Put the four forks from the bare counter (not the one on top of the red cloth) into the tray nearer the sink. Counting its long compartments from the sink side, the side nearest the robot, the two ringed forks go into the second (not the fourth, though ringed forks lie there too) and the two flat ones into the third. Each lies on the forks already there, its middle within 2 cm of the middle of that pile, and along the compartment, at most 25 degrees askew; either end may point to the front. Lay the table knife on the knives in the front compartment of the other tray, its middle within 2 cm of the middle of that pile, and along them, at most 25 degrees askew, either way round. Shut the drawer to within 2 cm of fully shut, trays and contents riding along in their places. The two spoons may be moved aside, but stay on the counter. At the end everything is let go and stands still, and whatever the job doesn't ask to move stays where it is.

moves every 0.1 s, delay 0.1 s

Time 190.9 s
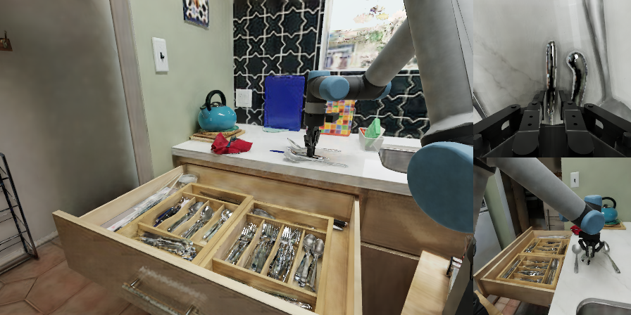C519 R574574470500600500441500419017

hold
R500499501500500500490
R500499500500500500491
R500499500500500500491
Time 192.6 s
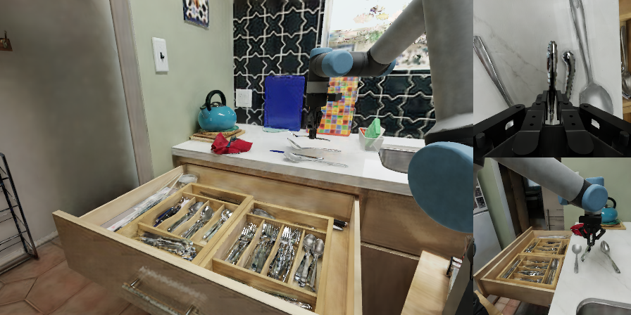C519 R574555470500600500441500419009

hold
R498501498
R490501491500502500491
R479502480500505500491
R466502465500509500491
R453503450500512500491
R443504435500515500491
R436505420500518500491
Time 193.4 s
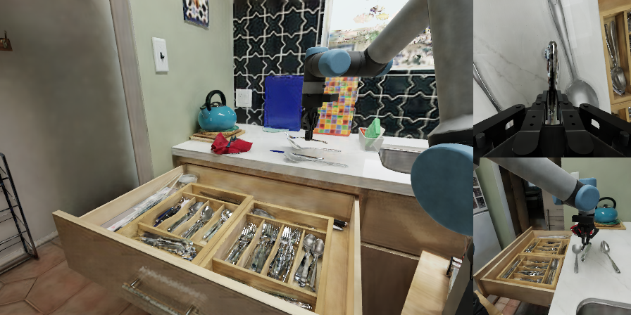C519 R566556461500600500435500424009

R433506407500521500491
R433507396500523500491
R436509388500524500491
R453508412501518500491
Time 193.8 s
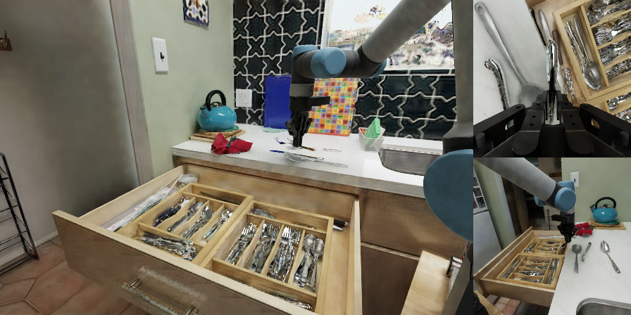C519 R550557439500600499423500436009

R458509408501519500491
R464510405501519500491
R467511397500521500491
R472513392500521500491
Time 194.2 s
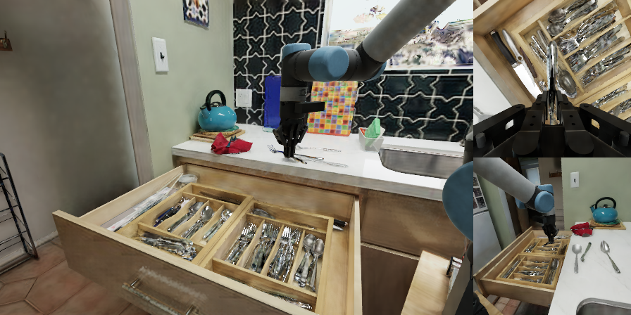C519 R539559416500600500414500449009

R478513395500521500491
R485513402500519501491
R490512414500517501491
R495511430500514501491
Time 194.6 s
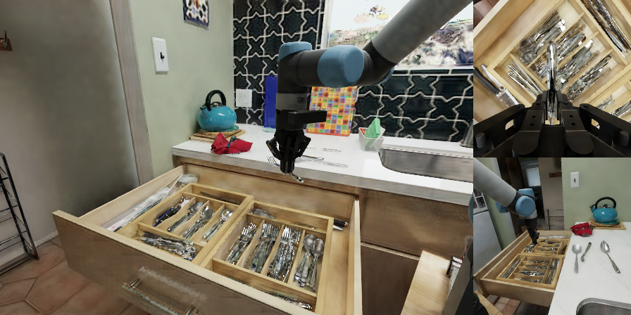C519 R534561392500600499406500465009

R497508448500510500491
R499506467500507500491
R499504480500504500491
R500503490
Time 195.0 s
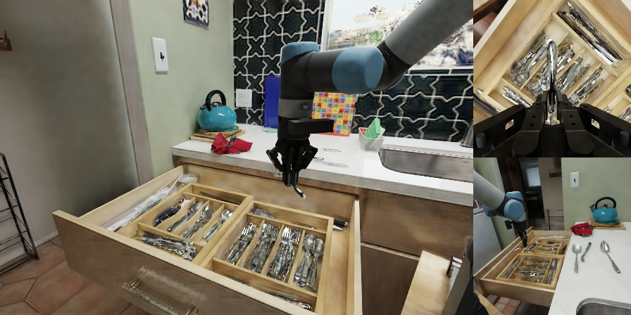C519 R534563381500600499404500472009

R500502495
R500502497
R500501498
R500501498
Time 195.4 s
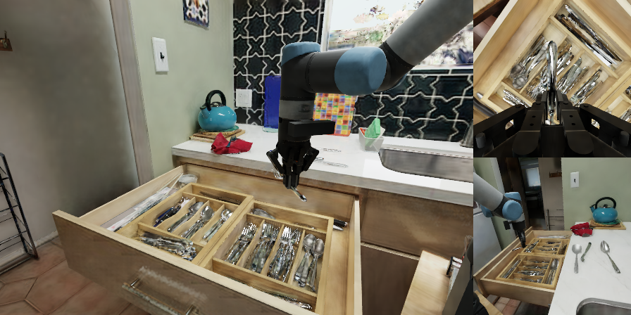C519 R534563379500600499404500473009

hold
hold
hold
hold
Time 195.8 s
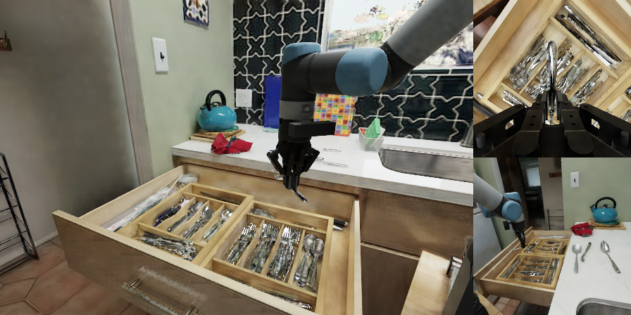C519 R534564379500600500404500474009

hold
R498505502500501500491
R496520506500506500491
R493541510500512500491
R491566512500519500491
R492588512500525500491
R495603508500529500491
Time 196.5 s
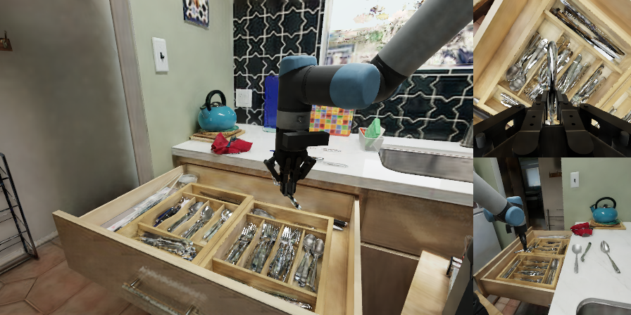C519 R532574381500600500401500484009

R499610501500531500491
R504607495500530500491
R507594490499527500491
R508572489499521500491
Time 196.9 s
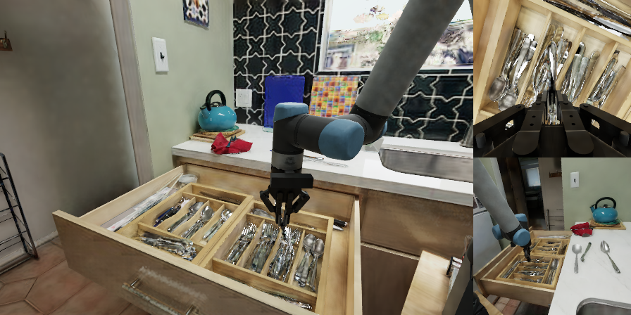C519 R531599382499600500400499509009

R507548491499514499491
R505529493499509499491
R504516496500505499491
R503509497
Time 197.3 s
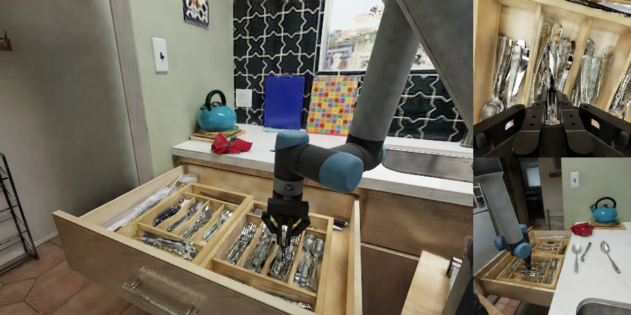C519 R532610380500600500402500521009

R502505498
R502504499
R501503499
hold
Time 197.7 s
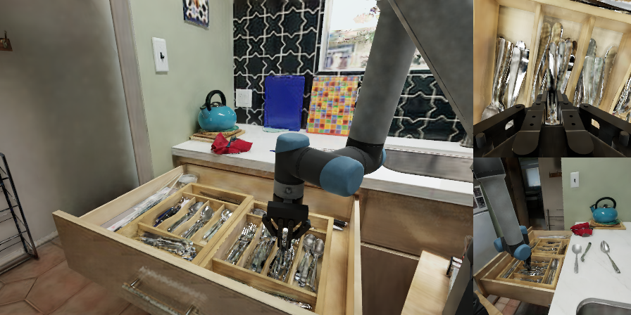C519 R533611380500600500402500522009

hold
hold
hold
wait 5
R500499501500500500514
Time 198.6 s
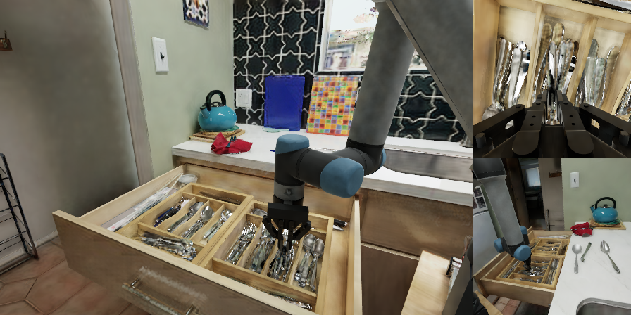C519 R533612380500600500402500522009

R500499501500500500511
R500499501500500500511
R500499500500500500511
R500499500500500500510
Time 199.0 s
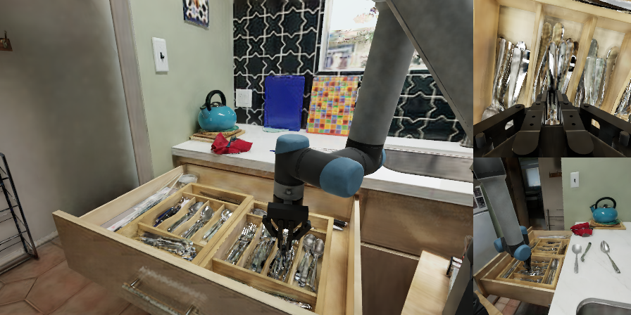C519 R533611380500600500402500522022

hold
hold
hold
hold
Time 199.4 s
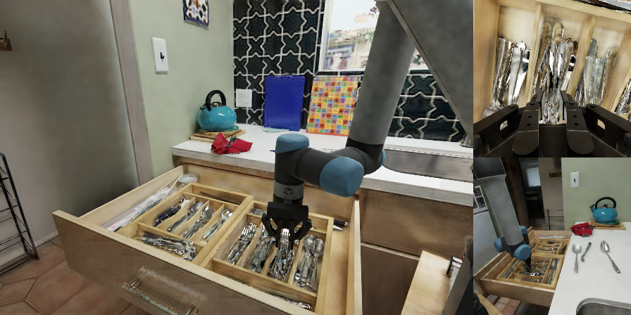C519 R533611380500600500402500522020

R500496504499499500500
R500484515499496500500
R501466530499492500500
R503443546500488500500
R508421557500484501500
R514403562500481501500
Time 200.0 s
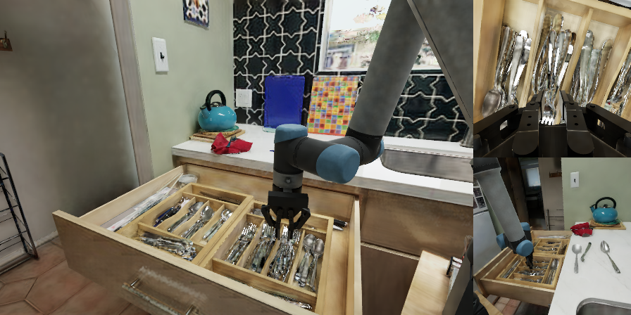C519 R533602388500600500401500515020

R521392560500480501500
R527391552500480500500
R528400540500482500500
R524421527500486500500
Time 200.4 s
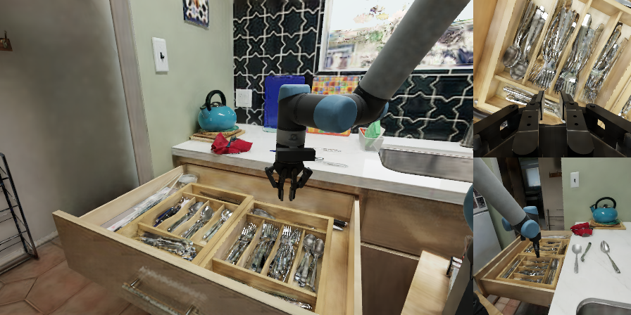C519 R537580400500600500400500500020

R518446516500491500500
R511468509500495500500
R506483505
R503492503
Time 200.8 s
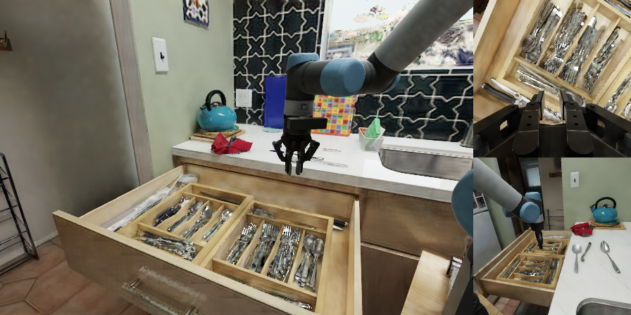C519 R542565405500600499400500491020

R501496502
R501498501
hold
hold
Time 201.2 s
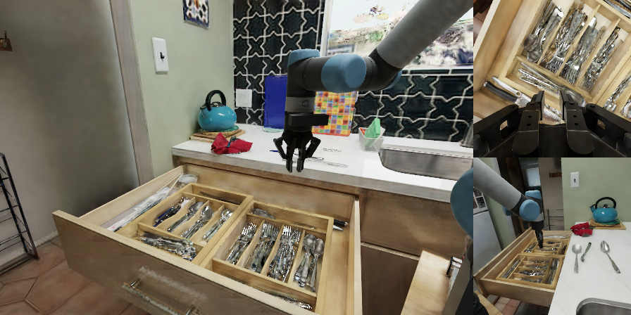C519 R542563406500600499400500490020

hold
R500500503500499500500
R501499511500496500500
R502497524500492500500
R505495538500487500500
R509494553500482500500
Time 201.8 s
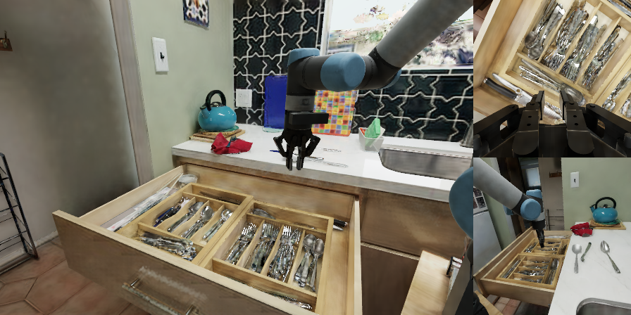C519 R542563408500600500401500487020

R513492566500477500500
R518491577500474500500
R523491585500471500500
R528491590499469500500
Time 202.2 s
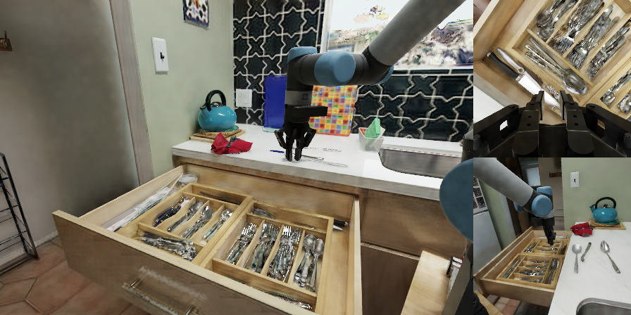C519 R546560426500600501405500467020

R533492591499468499500
R537492589499468499500
R539494584499469500500
R539495577499472500500
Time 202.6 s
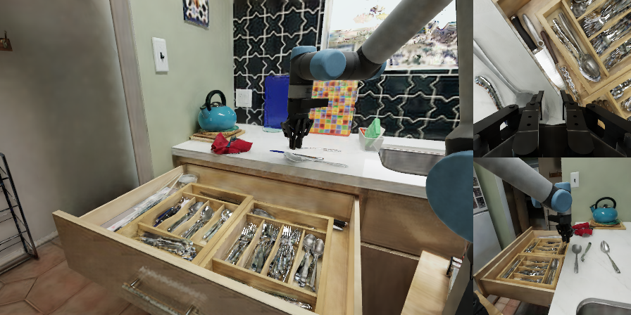C519 R552557445500600500416500446020

R537497566499475500500
R532498554499480500500
R524500539499485500500
R516502525500490500500
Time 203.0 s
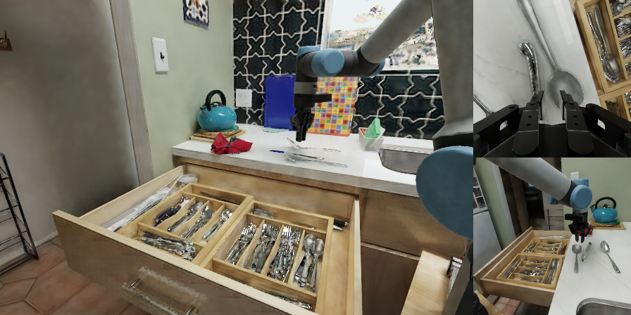C519 R562555463500600500430500428020

R509503514500494500500
R504504507
R502504503
R501504501
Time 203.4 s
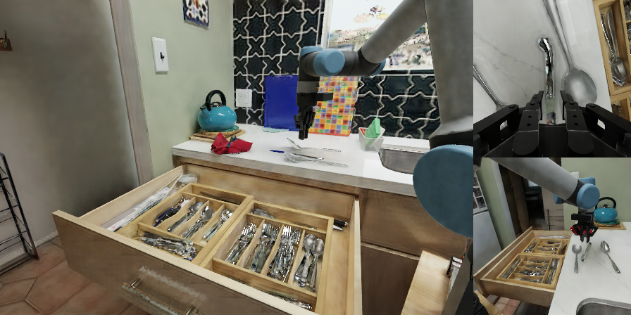C519 R564555466500600500434500425020

R500504500
R500503500
R499503500
hold
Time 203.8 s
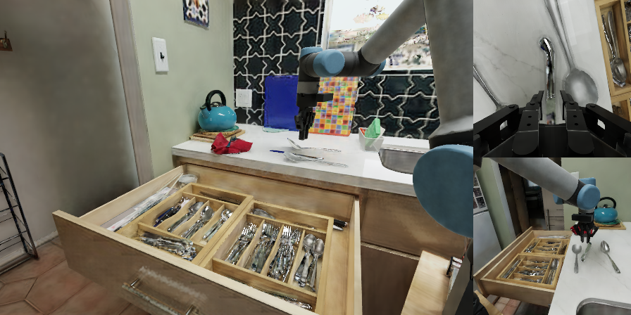C519 R564556467500600500434500425020

hold
hold
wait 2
R498517502
R496550506
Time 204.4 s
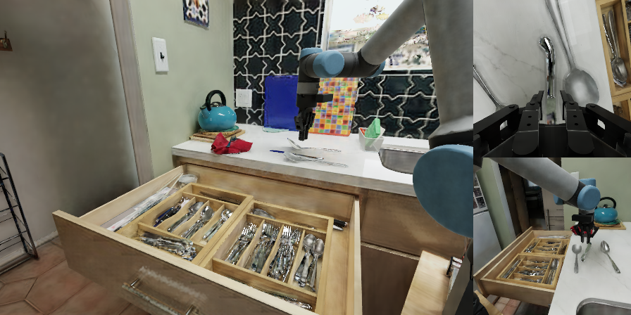C519 R564556467500600500434500425020

R495568507499501500500
R495560505
R497544503
R498526500
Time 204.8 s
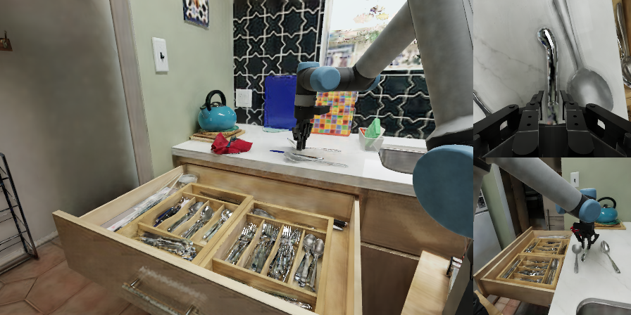C519 R563570469500600500433500425020

R499514499
R499507499
R499504499
R499502499
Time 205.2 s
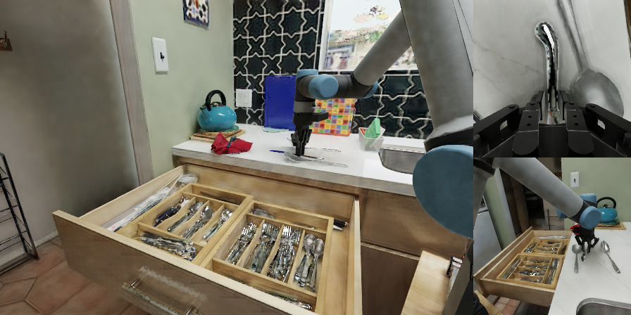C519 R563573469500600500433500426020

hold
hold
hold
hold
R500499500500500500480
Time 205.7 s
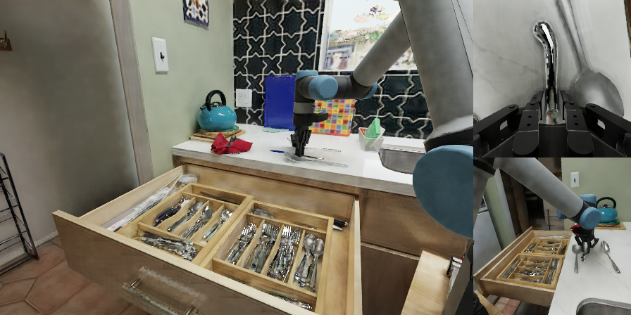C519 R563573469500600499433500426020

R500499500500500500480
R500499500500500500480
R500499500
R500499500500500500485
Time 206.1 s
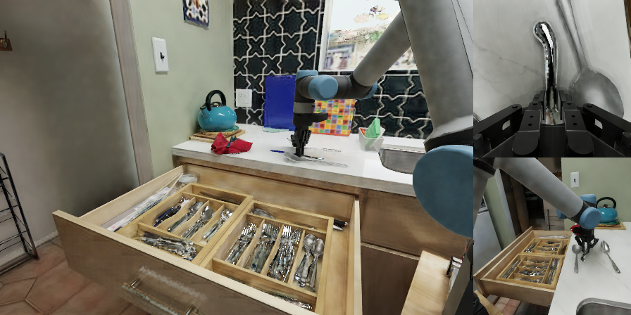C519 R563573469500600499433500426016

R500499500500500500484
R500481500500500500484
R500447500
R500430500
R500436500
R500453501
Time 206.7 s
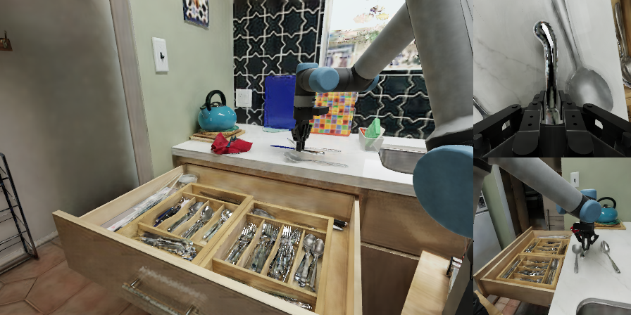C519 R563565468500600499433499426016

R500471501
R500483501
R500490501
R500493502
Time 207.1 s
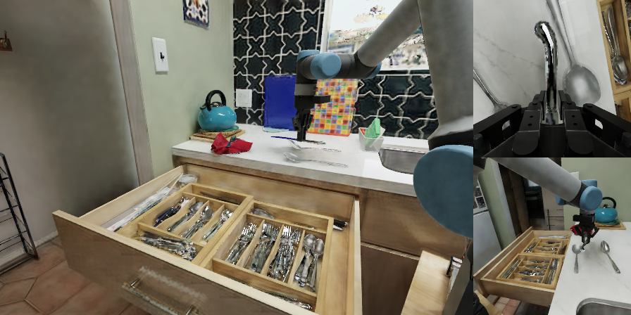C519 R563557468500600499433499426016

R500495502
R500497502
hold
hold
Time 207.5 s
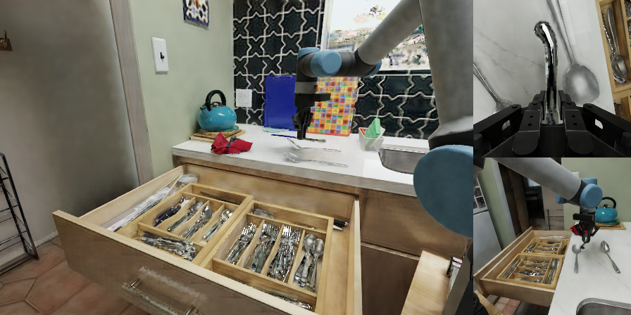C519 R563555469500600499433500426016

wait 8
R491502498
R466503492499498500490
R429505482498496499490
R386507466496494498490
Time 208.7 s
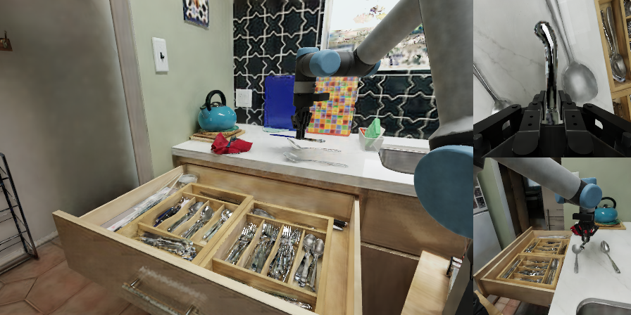C519 R559556468500600499434499425016

R399506468496495498490
R369508449495493497490
R400506457496495497490
R372508434496493496490
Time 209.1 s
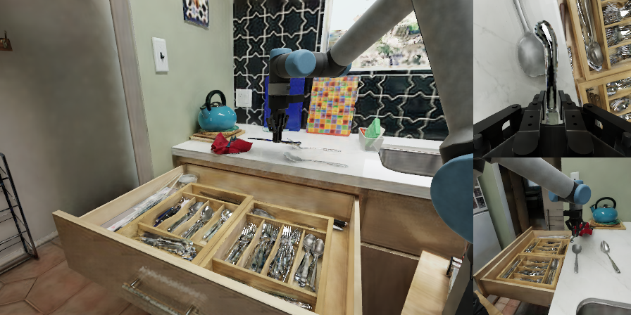C519 R535557460501600497437498422016

R401507445497495497490
R373509417496493495490
R403507432497495496490
R380510402497493494490
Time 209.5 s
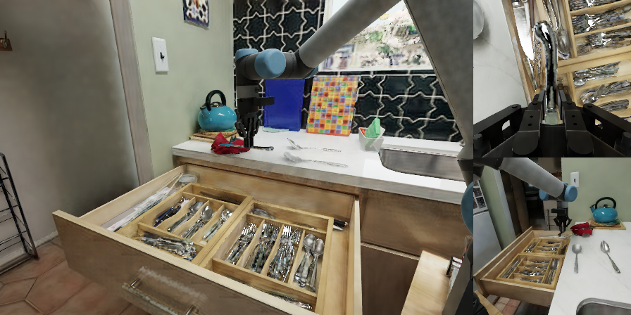C519 R504558444505600494442497419016

R409508422498495495490
R392510393498493494490
R420508416498495495490
R410510392499493494490
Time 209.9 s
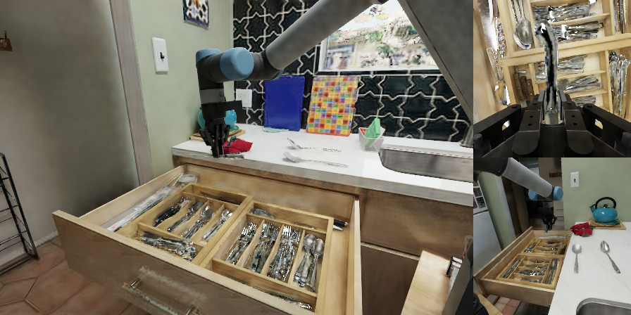C519 R482560425508599492445498416016

R434508416499495496490
R431509401499494495490
R436508400500495495490
R447507412500495495490
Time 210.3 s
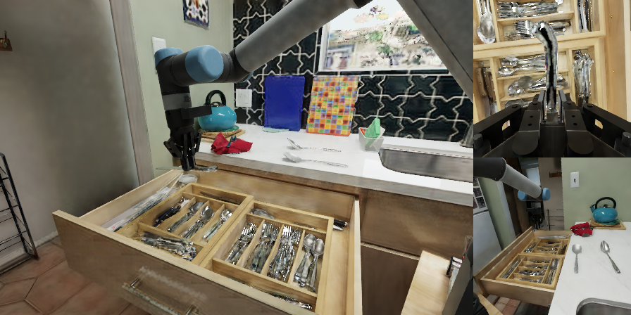C519 R461562400513599492450499414016

R463506435500497496490
R478504459500498497490
R489503477
R495502489
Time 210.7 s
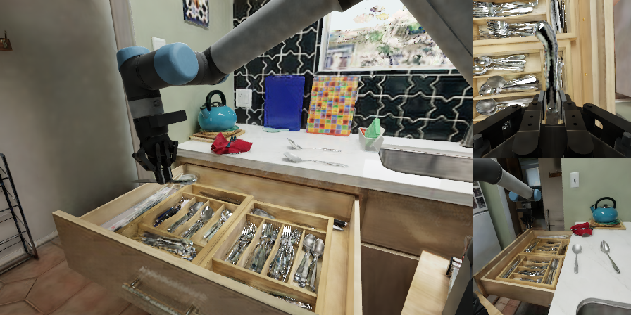C519 R452563385515599492452501412016

R498502494
R500502497
R500501498
R501501499
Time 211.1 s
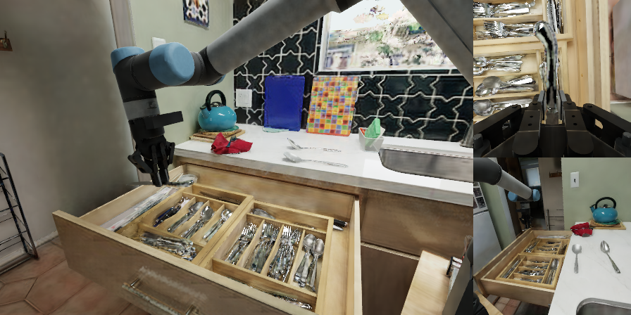C519 R452563384516598492452501412016

hold
hold
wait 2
R497528504
R493589508
